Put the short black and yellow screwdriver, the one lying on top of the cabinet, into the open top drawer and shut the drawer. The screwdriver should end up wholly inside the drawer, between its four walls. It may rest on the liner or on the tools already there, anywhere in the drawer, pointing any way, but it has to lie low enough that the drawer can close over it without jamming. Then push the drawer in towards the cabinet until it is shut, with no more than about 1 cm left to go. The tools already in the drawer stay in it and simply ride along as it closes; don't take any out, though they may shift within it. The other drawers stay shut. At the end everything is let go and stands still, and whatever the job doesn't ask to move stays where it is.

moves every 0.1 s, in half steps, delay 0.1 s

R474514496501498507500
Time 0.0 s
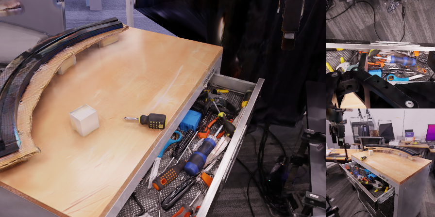C539 R562573390509599494463497407083e666480355

R445526493506494513500
R439530491505494515500
R428538486504492517500
R419542487505492519500
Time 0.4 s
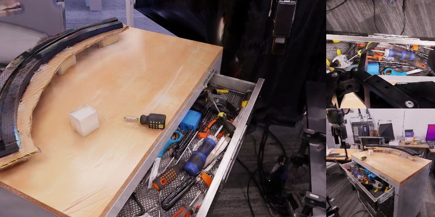C539 R555576390503600497466498406083e663479356

R415542485504494521500
R412546484504494521500
R408546482504494521500
R412544484503494520500
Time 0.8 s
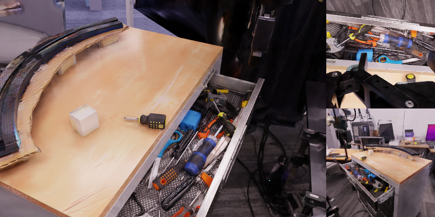C539 R543582388492600501470499405083e657477358

R410546483503494520500
R408546482504494523500
R410544483504492521500
R408544482504492521500
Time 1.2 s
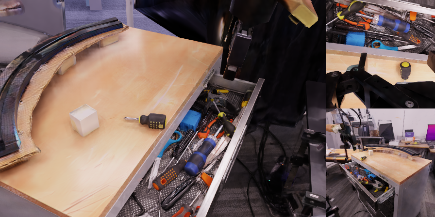C539 R530588387482598504474499403083e647476360

R407546484504492523500
R411542486504494521500
R412540488503494519500
R418536491504494517500
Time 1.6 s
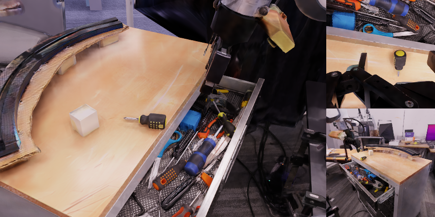C539 R519595384471596505478499402083e637476362

R421530492504494517500
R439520495504496512500
R448516496504496510500
R453512498503496510500
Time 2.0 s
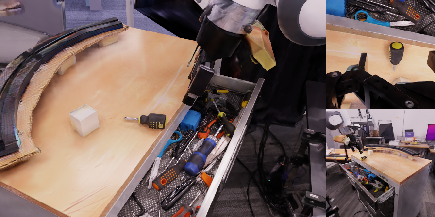C539 R511599383465594505481499402083e629477364

R456508497503498510500
R460508497503498508500
R465508497503498508500
R467506497503500508500
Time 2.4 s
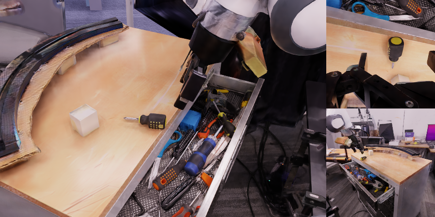C539 R507601383462592506483499402083e624478365

R467506497501500507500
R467506497501500507500
R470504499501500507500
R475502498
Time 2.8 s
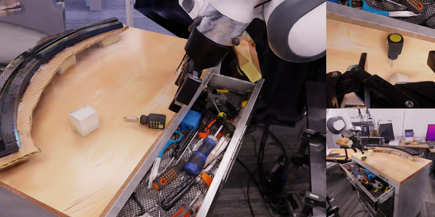C539 R504602382460591506483500401083e622478366

R480500501
R485496500
R485494500
R487494501
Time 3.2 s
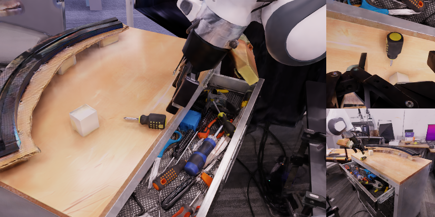C539 R503603382459591507483500401083e620479366

R488496502
R493500501
R497502503
R499502502
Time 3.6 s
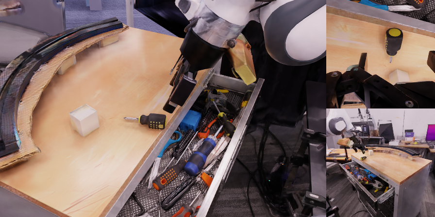C539 R502602382458590507483500401083e620479366

hold
hold
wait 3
R493516501
R485534500
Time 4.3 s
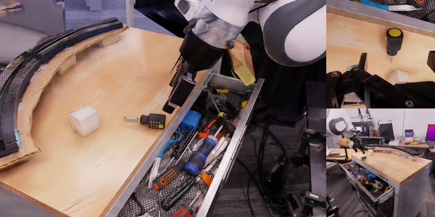C539 R502603382458590507483500401083e618479366

R477550499501498498500
R470562499
R468562498
R469558496
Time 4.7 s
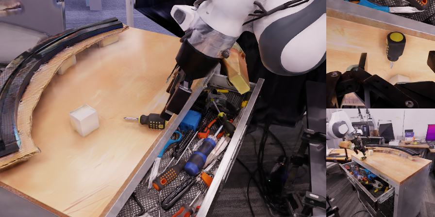C539 R499609382458591507484500401083e613481368

R472548495
R474538494
R481526494
R484516496
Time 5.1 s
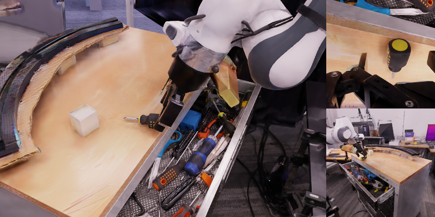C539 R496616382459591507484500401083e606484369

R491508496499498502460
R493504497499500502460
R496500499500500500460
R496500499500500500460
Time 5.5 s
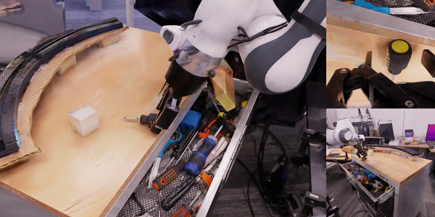C539 R495617382458591506484500401060e604485370

R498500499500500500460
R499500497500500500460
R499500497500500500460
R499500497500500500469
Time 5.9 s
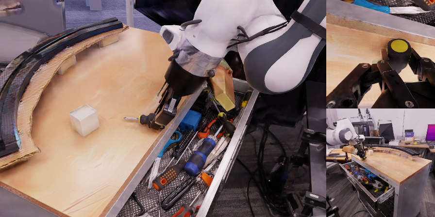C539 R495617382458591506484500401031e604485370

R501500498500500500469
R501500498500500500469
hold
hold
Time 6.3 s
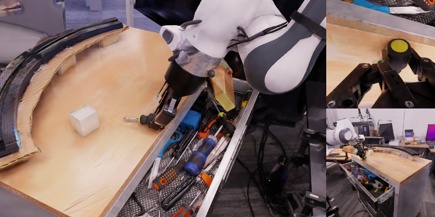C539 R495617382458591507484500401031e604485369

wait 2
R500480494
R500458489
R500436483
R504418478
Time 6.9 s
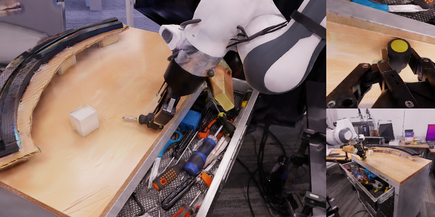C539 R494615381457590506484499401031e605485369

R510430485
R516450493
R519472501502498494490
R520488504502498494490
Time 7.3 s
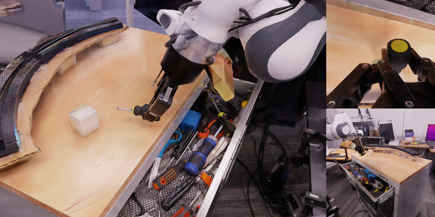C539 R492607378456590506483499401031e609483368

R520494504502496494490
R520494504502496494490
R518492503
R514490502
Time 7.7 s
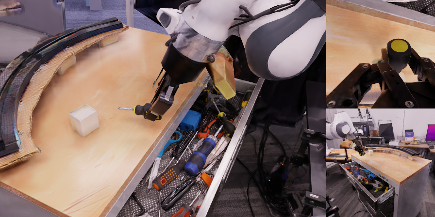C539 R494607379458590506484500401031e611482367

R511492500
R506496500
hold
hold
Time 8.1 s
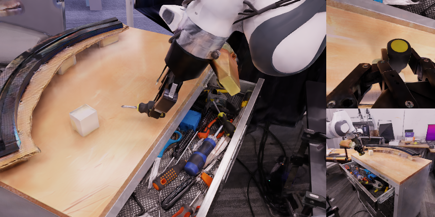C539 R495606379458591507485500401031e612481367

R498504499
R496502499
R496502500
R496502500
R496502500
R496502500
R496502500
R496502500
R505502476499500497490
R513502451499500493490
R525502426498498488490
R533498408497500486490
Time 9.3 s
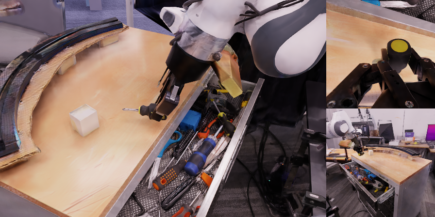C539 R497607374460592505486500401031e613481366

R530492426498500488490
R534486427500502489490
R537486429500502489490
R534488442499502491490
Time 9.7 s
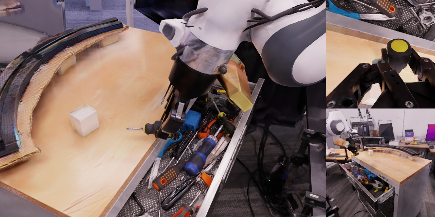C539 R500607362466594503488499401031e614481364

R537494435500502489490
R541500430500502489490
R536500443499502491490
R532516442499502491490
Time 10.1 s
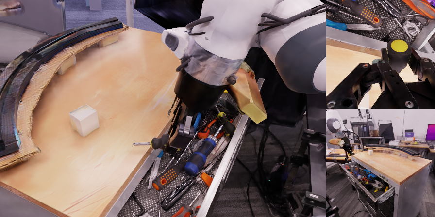C539 R504608352471596502490499401031e616480362

R531534444501504492490
R525558454500504494490
R517580464
R504594480
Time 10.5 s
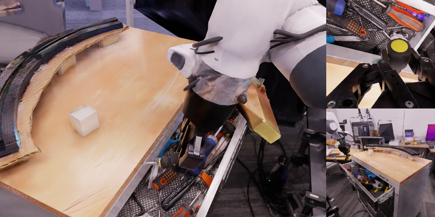C539 R509613344475597502490499401031e613481360

R491602490
R484604496
R479604498
R465594497
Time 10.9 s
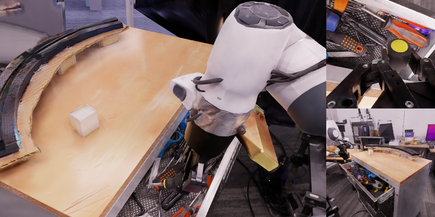C539 R510627344476597502489500401031e604485360

R455586495
R441570496
R434558497
R432548498
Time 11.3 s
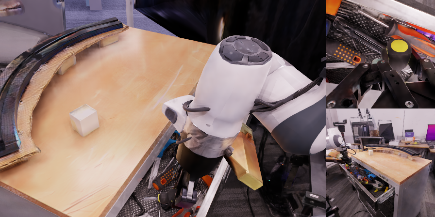C539 R505637344477597502489500401031e594492360

R431542500
R437538501
R445534502
R461526501
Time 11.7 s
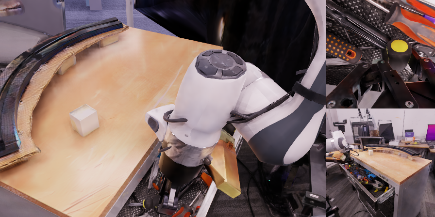C539 R497642344476597502488499401031e588497360

R473518502
R482510501
R488506504
R490504503
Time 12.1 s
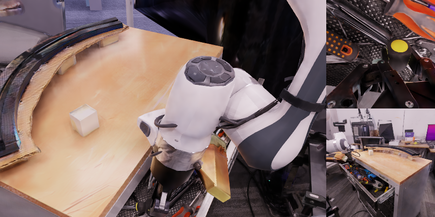C539 R495644344475597502489499401031e585499360

R496504500
R497504497499502502517
R500502496499502502517
R500500496500500500517
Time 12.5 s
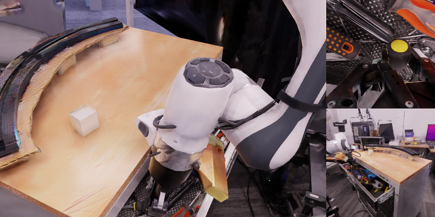C539 R494644344474597502489500401037e584500360

R501500498500500500510
hold
hold
hold
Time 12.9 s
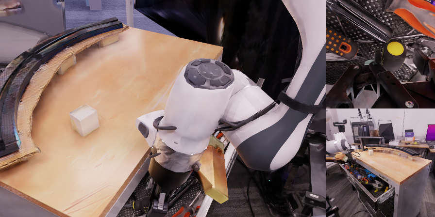C539 R494644344474597502489500401048e586498360

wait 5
R517466500
R532432500
R548400500
R565374500
R563396504
R555428507
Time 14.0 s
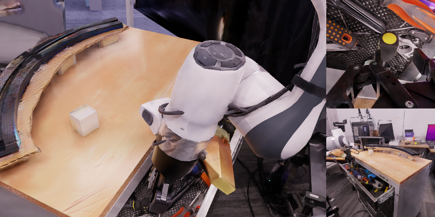C539 R496632343472596502488498401048e592493360

R546462508502498494500
R536486508500498494500
R524494505
R509496504
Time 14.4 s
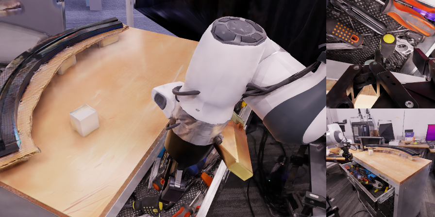C539 R502628344474597502488499401048e598488361

R500494500
R496496499
R494496498
R494498498
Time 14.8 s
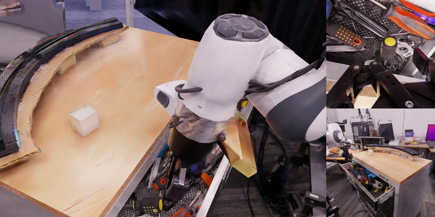C539 R502627344474597502489499401048e599488361

R496500500
R496500500
R496500500
R496500500
R496500500
R496500500
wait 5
R522502498498506499500
R545502496496510499500
R575500496494516500500
R598496492492520499500
